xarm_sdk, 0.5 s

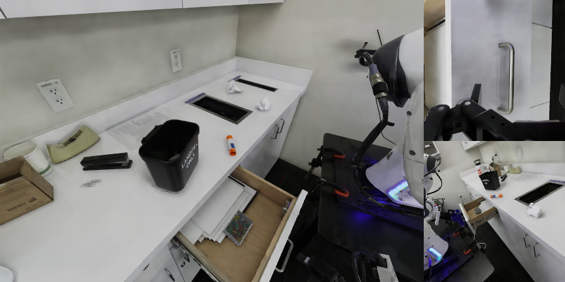R 226 382 -102, 69 -41 -59, -60 12 -79, 88. Camera 394 622 487, 35 -68 -65, -89 -46 0
arm.set_servo_cartesian([226.2, 381.5, -102.4, -126.8, -9.3, -113.7])
arm.set_gripper_position(850)

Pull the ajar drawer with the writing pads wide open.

finish()
